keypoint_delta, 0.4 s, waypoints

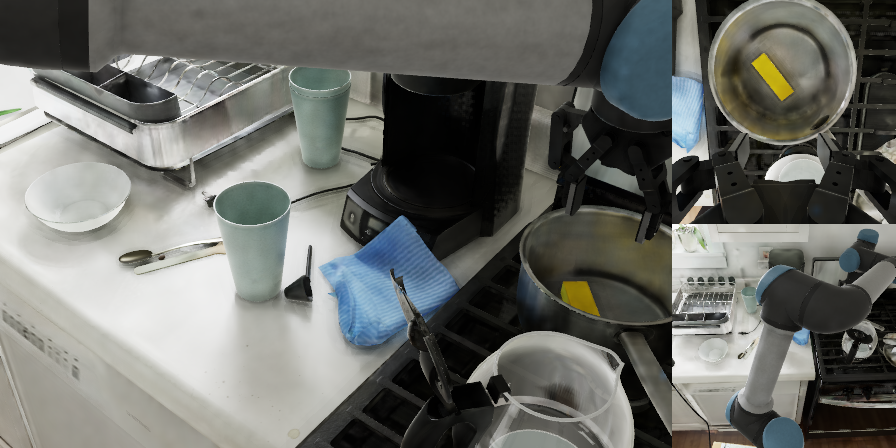R 254 456 611, 0 100 0, 79 0 -62, 60. Camera 684, 0 61 79, 100 0 0

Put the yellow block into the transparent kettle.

R534568488480487496470502581
